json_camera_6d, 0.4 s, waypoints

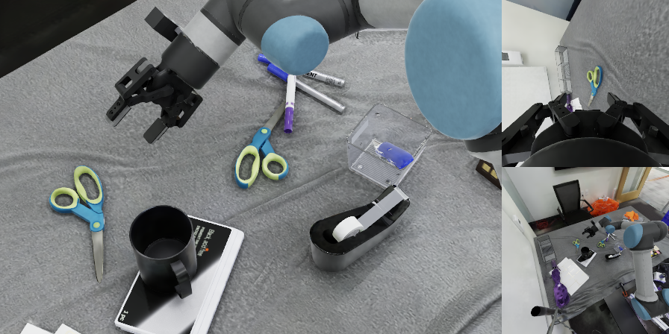R -174 -56 986, -67 73 15, 45 24 86, 85. Camera 862, 0 -61 -80
{"arm": {"position": [-0.174, -0.056, 0.986], "rotation": [-0.591, -0.639, 0.492, 0.451, 0.243, 0.859], "gripper": 0.085}}

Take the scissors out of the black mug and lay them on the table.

{"done": true}
